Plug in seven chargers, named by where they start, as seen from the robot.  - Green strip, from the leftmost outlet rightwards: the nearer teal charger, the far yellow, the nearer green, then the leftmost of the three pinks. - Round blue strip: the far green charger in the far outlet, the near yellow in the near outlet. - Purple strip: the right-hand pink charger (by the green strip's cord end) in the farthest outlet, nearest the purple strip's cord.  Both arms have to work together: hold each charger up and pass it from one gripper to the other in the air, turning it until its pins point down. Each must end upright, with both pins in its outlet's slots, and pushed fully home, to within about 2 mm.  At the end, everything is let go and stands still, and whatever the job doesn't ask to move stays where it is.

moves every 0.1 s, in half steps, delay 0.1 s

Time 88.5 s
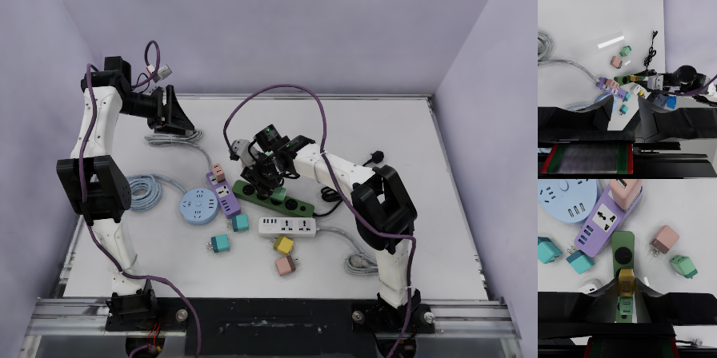C559 R493719375451585519536500593027 L447681398578557526562428471052

R501504498
R501504498
R501504498498500499527 L508500497500504500500
R501504498498500499527 L516500495501506498500
R501504498498500499526 L536502487502514496500
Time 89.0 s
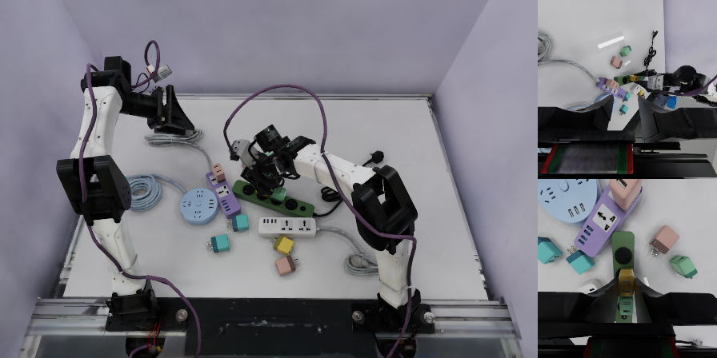C559 R493719375451585519536500593039 L447681398578557526562428470052

R501504498 L556508477503522495500
R501498498 L569508470504528493500
R501494498 L582510463505534491500
R501480498 L571508466502530487500
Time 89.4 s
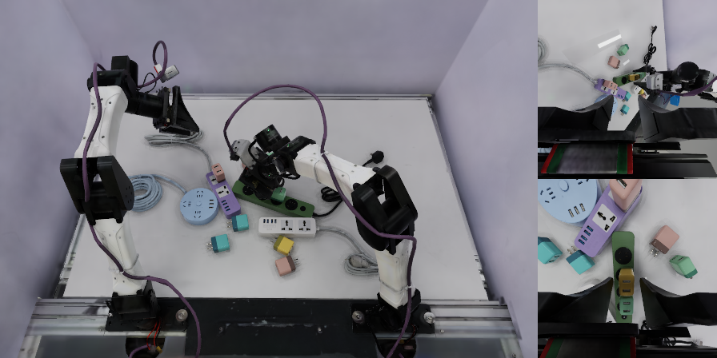C559 R493719375451585519536500593053 L452681397579557521560429464052

R501464498 L555506472501524489500
R500438500 L535506480498514490500
R497412505 L524506483496510491500
R494408512502506501500 L518506487494506490500
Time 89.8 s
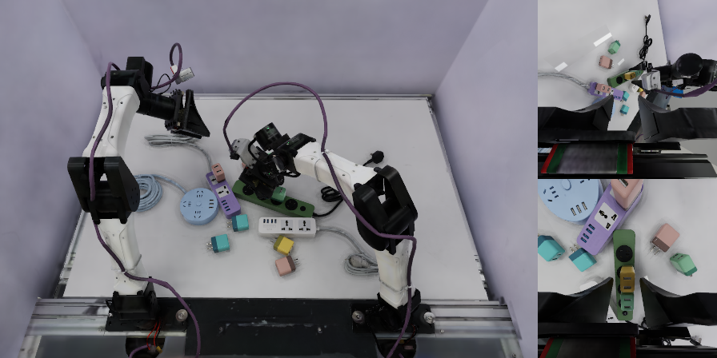C559 R493716375452586518536500593053 L458682394582555515556430456052

R495418518500514500500 L517504488496506491500
R495456533498528499500 L517506488496506491500
R492498547496540496500 L517506488496506491500
R488538563492550494500 L513504491495504493500
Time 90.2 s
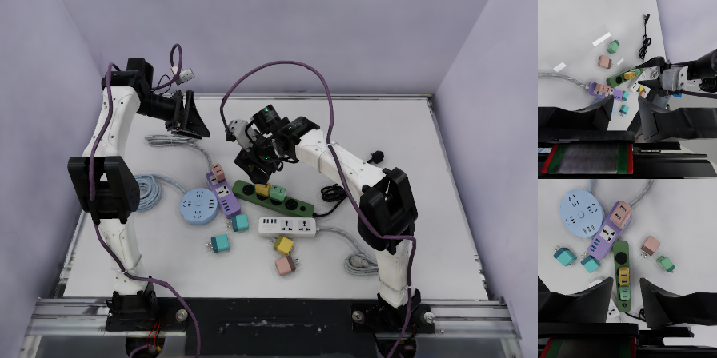C559 R490702379450583524542499591053 L458682394583554514554429456052

R485566573491558491500 L510500494498504495500
R487570574493558492509 L508500497
R489556571496556494508 L504502497
R488536563499548497506 L501504498
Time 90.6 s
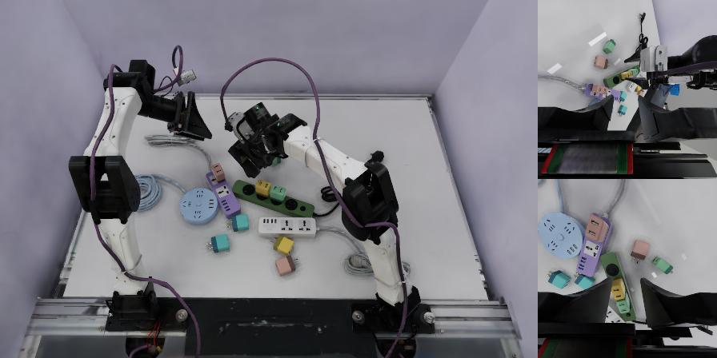C559 R488710387459585532562501578058 L460682393585552512551427455052

R491528554501540498500 L500504500
R496530543501532498500 L498504499
R502534532500526496500 L498504499
R501534530498520495500 L500504500
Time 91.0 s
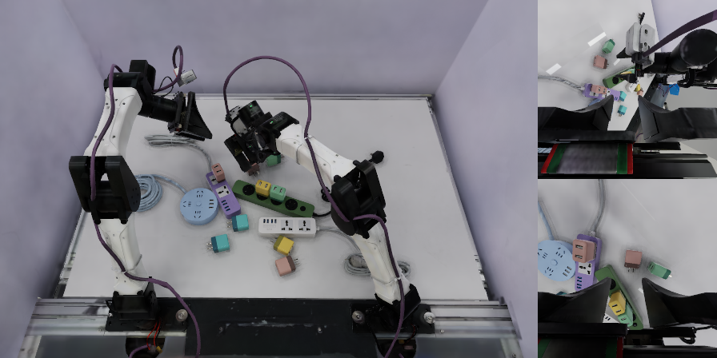C559 R485713394464585538575502566061 L460682392585552512551427455052

R499530529500518496500 L499504502
R499524524502514496500 L499504502
R504526518501512494500 L499504502
R504528520501510494500 L499504502
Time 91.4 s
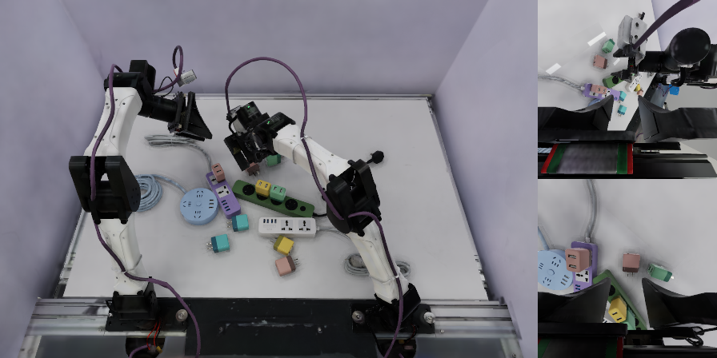C559 R485715396466585540579503561061 L460682392585552512551427455052

R502532519501508494500 L499504502
R502530519501508494500 L499504502
R504524515503506495500 L499504502
R502516514504504496500 L499504502
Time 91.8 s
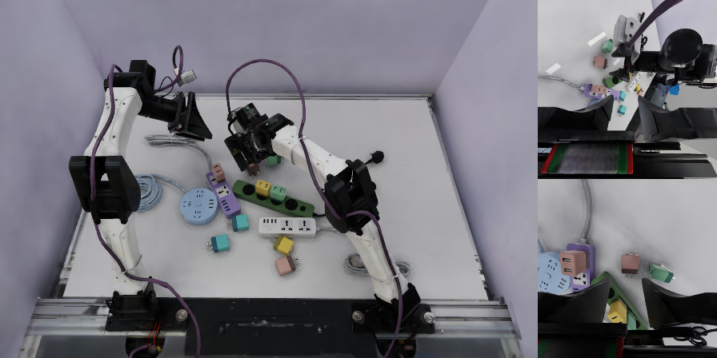C559 R485718397468586540581503559061 L460682392585552512551427455052

R502512514504504497500 L499504502
R502512514504504497500 L499504502
R503514513 L499504502
R501514512 L499504502
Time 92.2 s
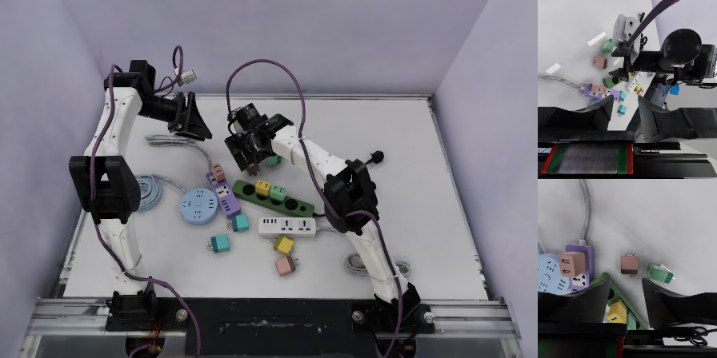C559 R485718397468586541581502558061 L460682392585552512551427455052

R500512509
R501510507
R500502504
R498492504
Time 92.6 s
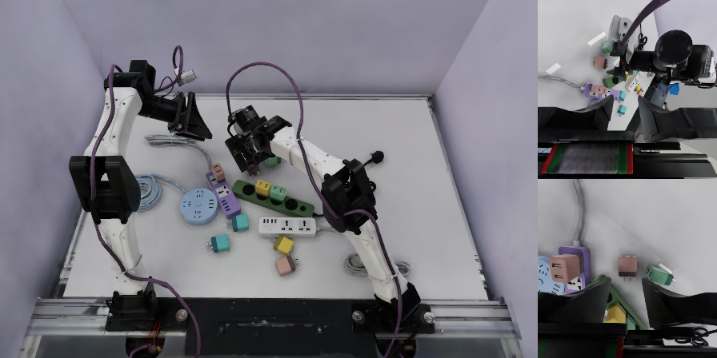C559 R485721398471586541582500557061 L460682392585552512551427455052

R496488503
R496488503
R497492501
R498494499
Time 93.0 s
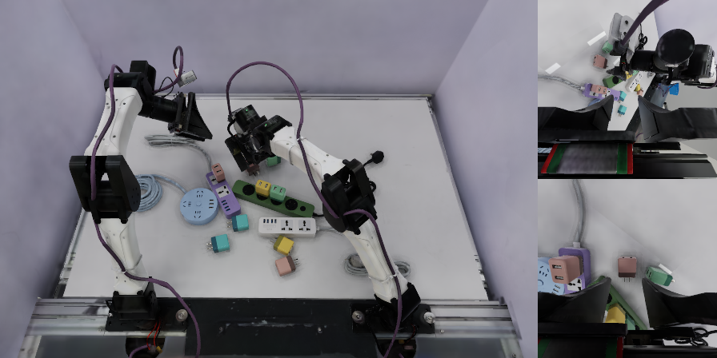C559 R485720399470586542582500557061 L460682393585552512551426456052

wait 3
R499506497
R499514497
R499528497
R500540496
R502548492497502496500
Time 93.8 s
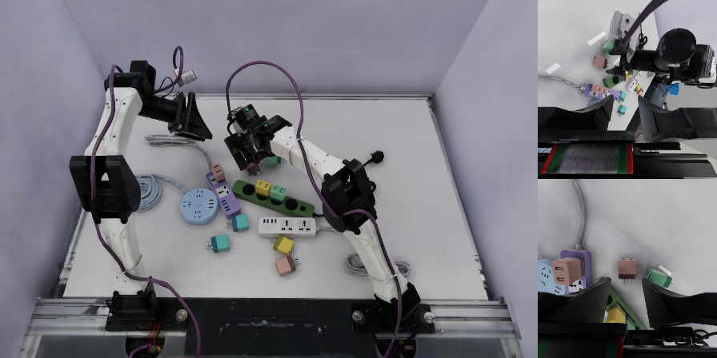C559 R485720399470585543582500557061 L460682393585552512551426456052

R503536495
R499530497
R500534496
R502542492
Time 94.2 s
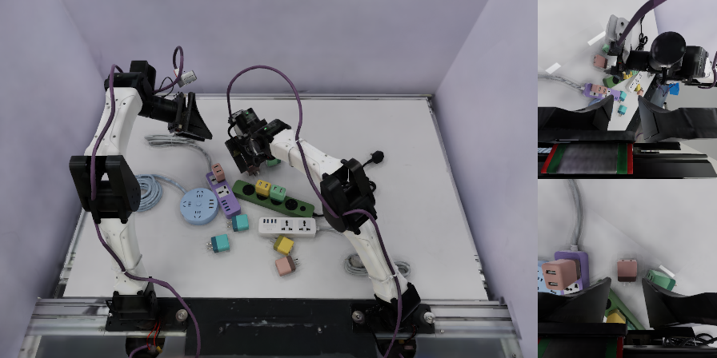C559 R485723399470585543582500557061 L460682393585552512551427456052

R503546490
R503542490
R502540492
R503540490
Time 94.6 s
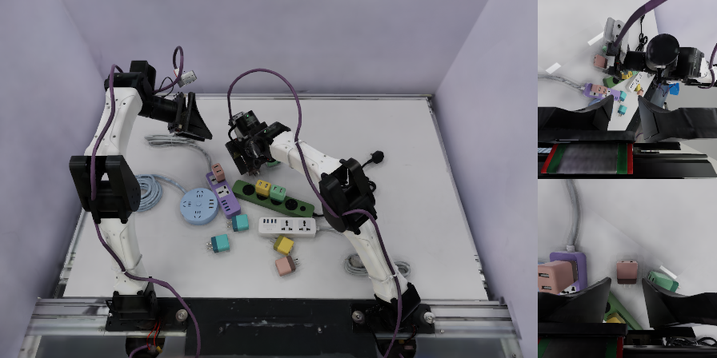C559 R485726400470585544583500556061 L460682393585552512551427456052

R503536490
R504536488
R504534488496500496500
R505534489496500496500
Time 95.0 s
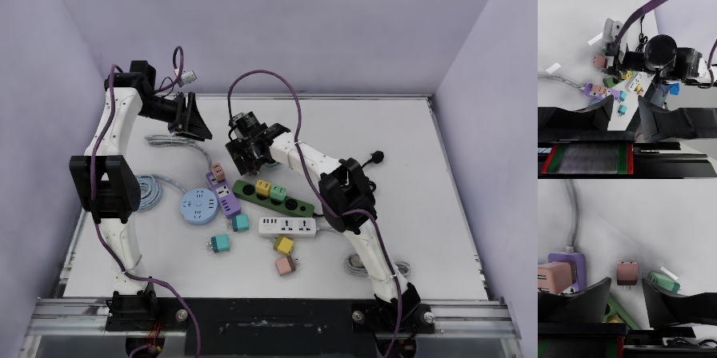C559 R484726400469584544583500556061 L460682393585552512551427456052

R505530489496500496500
R503520495
R501508498
hold
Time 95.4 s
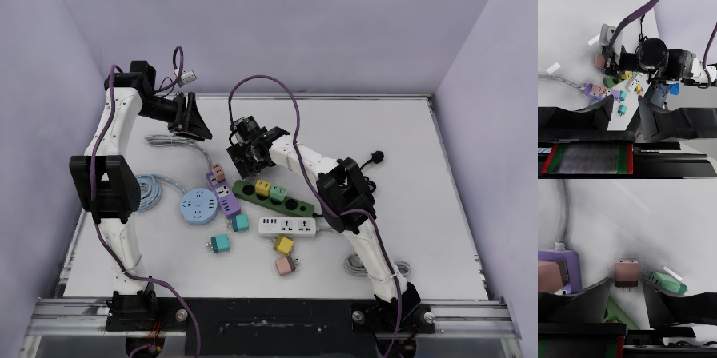C559 R485731399471586542583500556061 L460682393585552512551427456052

R500496500
R500496500
R500496500
R500494500
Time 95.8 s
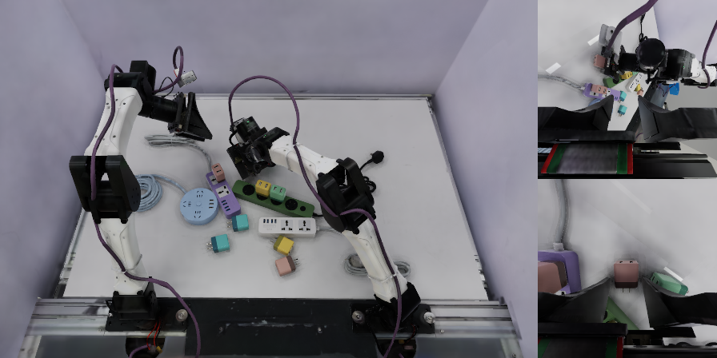C559 R485731399471586542583500556061 L460682393585552512551427456052

R500494500
R500494500
R500494500
R500494500
R500494500
R500496500500500500460
R500496500500500500460
R500494500500500500460
R500496500500500500460
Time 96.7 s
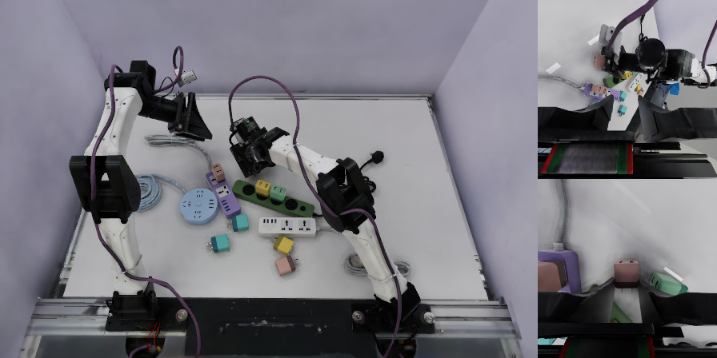C559 R485731399471586542583500556041 L460682393585552512551427456052

R500496500500500500460
R500496500500500500460
R500490500
R500486500
R500474500
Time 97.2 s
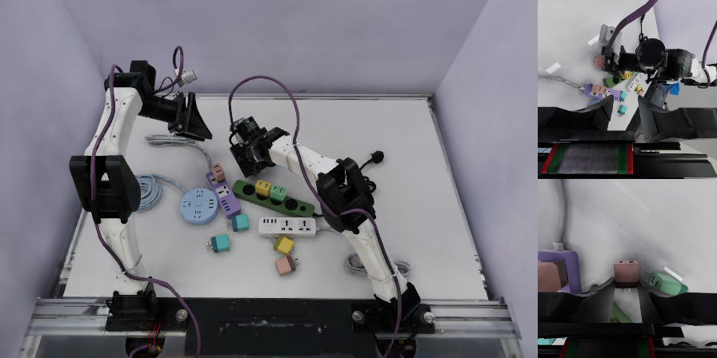C559 R486731398472586542583500556041 L460682393585552512551427456052

R497462501
R496440504
R496426504
R497408501
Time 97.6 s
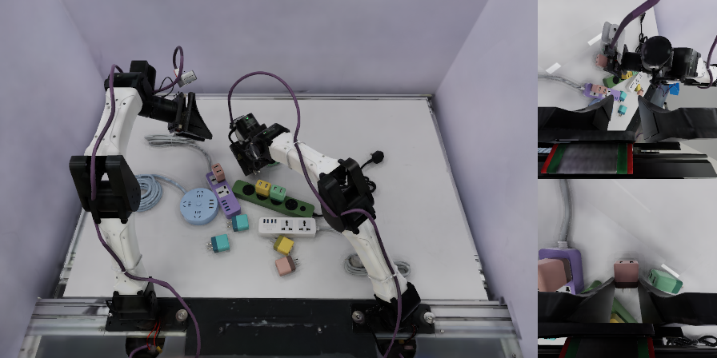C559 R486727398472587542583500556041 L460682393585552512551427456052

R503402495504500502490
R505418489
R509418482504500500490
R512408477508502502490
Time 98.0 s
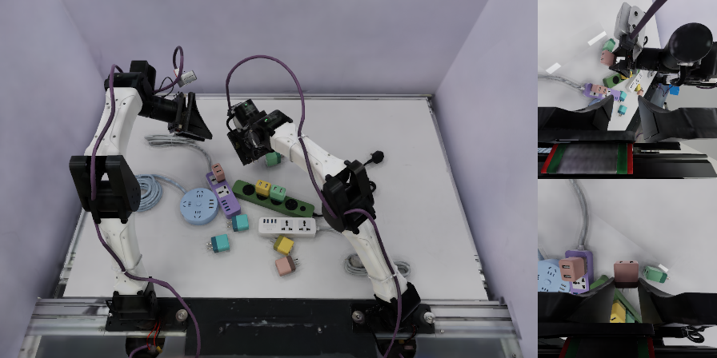C559 R485715399471586543583500556041 L460682393585552512551427456052

R510390476513502505490
R507370472521504508490
R507364468527504509490
R509386469525506508490
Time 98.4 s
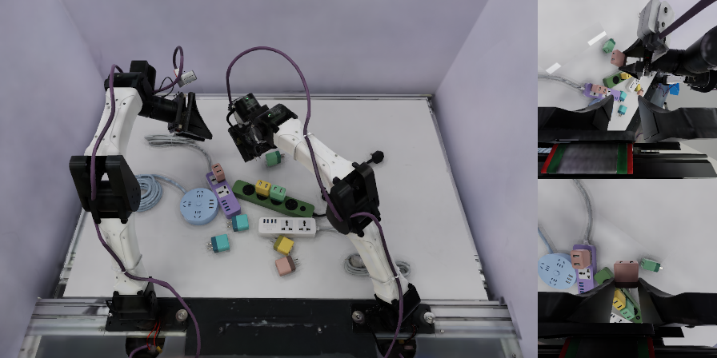C559 R487704396472584546584497555041 L460682393585552512551427456052

R518414455531508509490
R522434453539510511490
R527450442549514514490 L509500496500504500500
R517432448561514522490 L521502490501508498500
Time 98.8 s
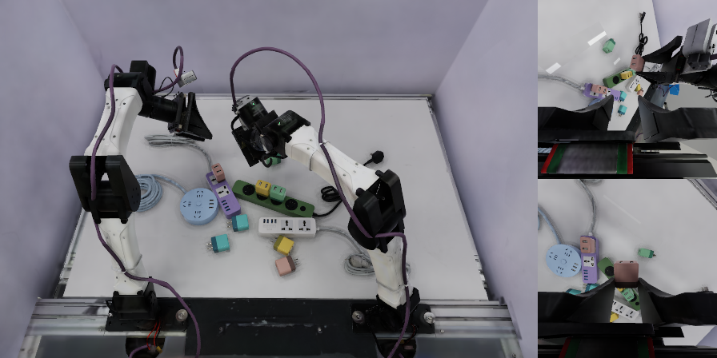C559 R493695386474579555584491553041 L460682393585552512551427456052

R511426456569516528490 L547504479504518496500
R513426462571518529490 L570508468505528494500
R504438488554516525490 L557508471505526494500
R504464493549516523490 L564510467505528491500
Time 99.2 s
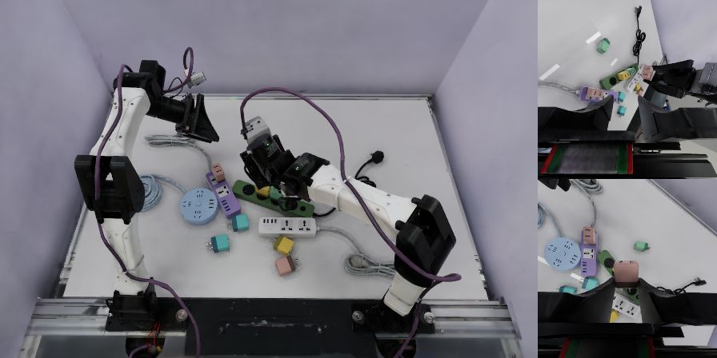C559 R498690373472562573586483547041 L466682390585552506548428450052

R506486492547516522490 L565512465504530488500
R516508481541516516490 L562510466503530486500
R514518473541512516490 L572508460503534486500
R505512480543512522490 L581504456504538484500
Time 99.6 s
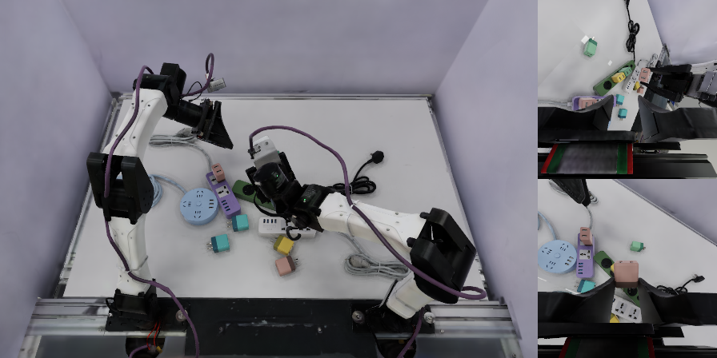C559 R500694368474548583589479540041 L476685387586551497539430441052

R509514487539512520490 L573500458504534484500
R506506492534510517490 L574500455504534484500
R501490498529510517490 L567502456501532485500
R499486502526508515490 L564500458501530485500
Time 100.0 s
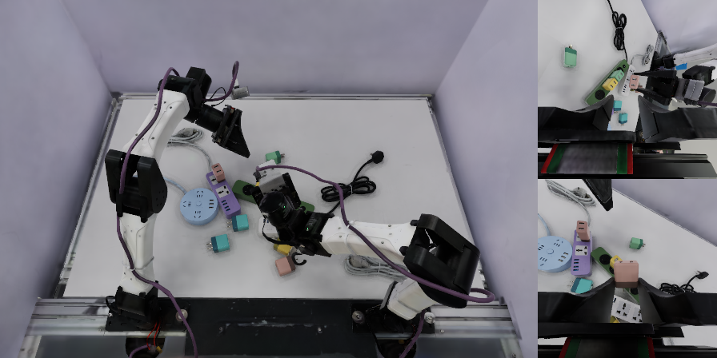C559 R502701364475536590591478535041 L488686382586548484526431432052

R499488502519506512490 L545498469498522486500
R501492503512504506490 L534502468496516489500
R501494503510504503490 L526502471496512489500
R501500503506502501490 L525502472496512489500
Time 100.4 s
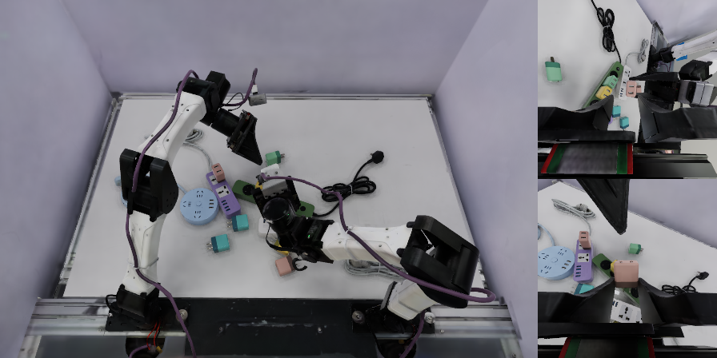C559 R502700364475528593593481531041 L495688378585546475516432428052

L523504471496510491500
R501506498 L525500472496510489500
R501508498 L521502477496508491500
R501506498 L517500479496506489500
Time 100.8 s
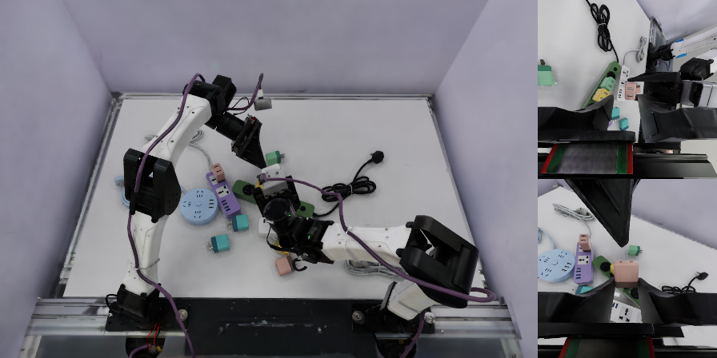C559 R502699364475526593593481530041 L498689375584546471513432428052

L514500480498506490500
L514502478497504492500
L513492479498504490500
L509484482500504491500
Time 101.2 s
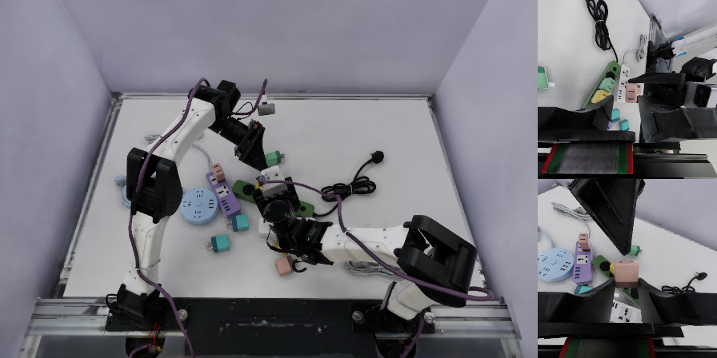C559 R502700364476525594593480530041 L500693374584545469512431429052

L506472488501502489500
L504470488501502489500
L504470488501502489500
L503470486500502491500
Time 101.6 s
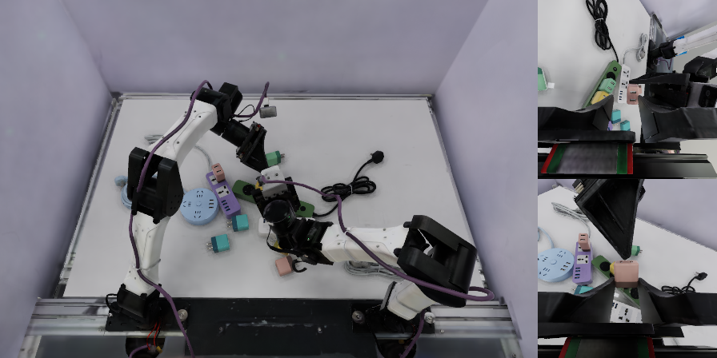C559 R502700364476525594593480530041 L500694373584545469511431429052

L502472487500500491500
L501476489501500494500
L501482494
L501492498
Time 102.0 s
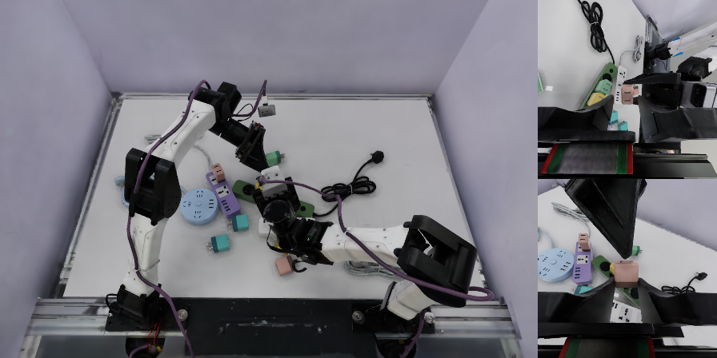C559 R502700364476525594593480530041 L501691372585542469508430429052

hold
L499506502
L499508502
L499506502
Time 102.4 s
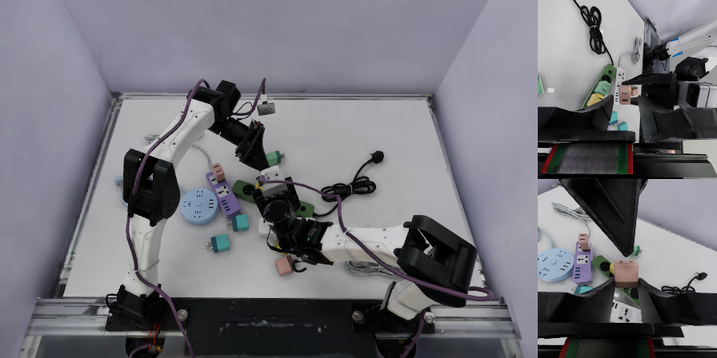C559 R502700364476526594593480530041 L501689372586541469507431428052

L500506500
L499506502
L499506502
L499506502
L499506502
L502510496
L505516494
L510522485498500499500
L513518482
L516508481
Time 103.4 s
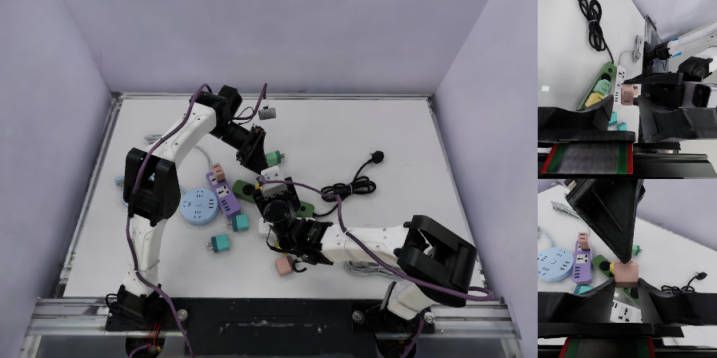C559 R502700364476526594593480530041 L501694370585541467509428431052

L515490492507500495500
L513484496510500494500
L511488496510498494500
L509494491507498495500
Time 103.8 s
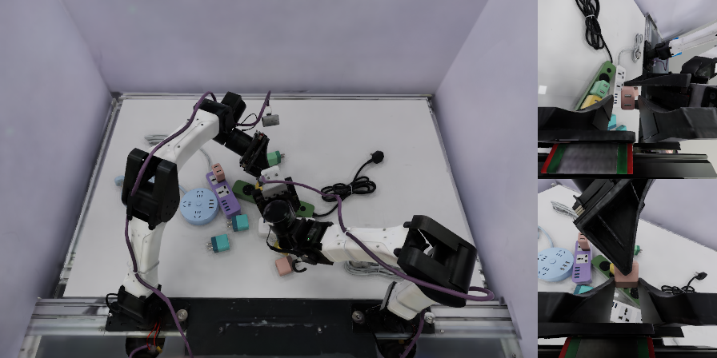C559 R502700364476526594593480530041 L503697368585541467509428431052

L510494489507500495500
L512490495507500495500
L511490496507500495500
L506488496506500496500
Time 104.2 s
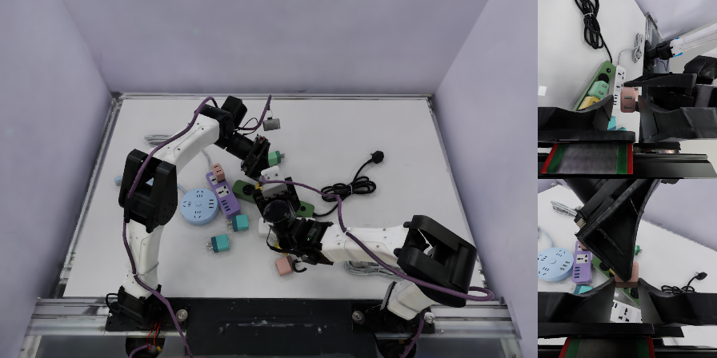C559 R502700364476526594593480530041 L504698366585541468509428431052

L505484498506500496500
L504480500506500496500
L503482499506500496500
L503482499506502496500
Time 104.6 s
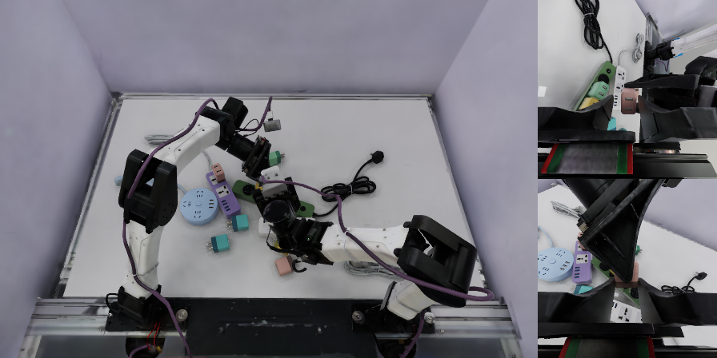C559 R502700364476526594593480530041 L504699366586541468509428431052

L501482498506502496500
L501484498504502496500
L501486498
L501492498
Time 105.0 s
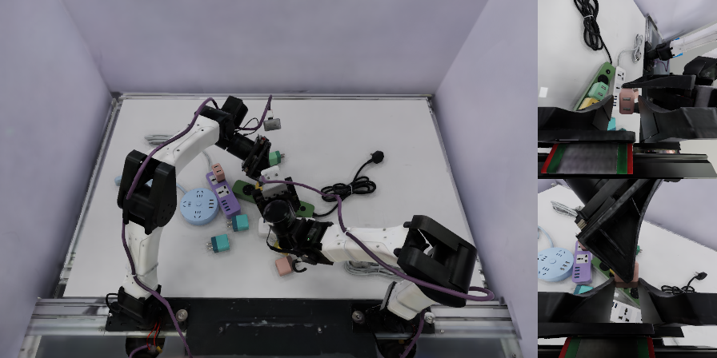C559 R502700364476526594593480530041 L505697366586541469508429430052

hold
hold
hold
hold
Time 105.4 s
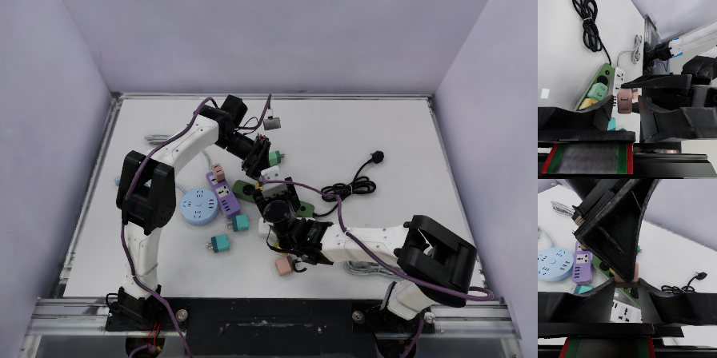C559 R502700364476526594593480530041 L505697366586540469507429430052

L500502500500500500460
L500502500499500502460
L500502500499500502460
L500500500499498502474
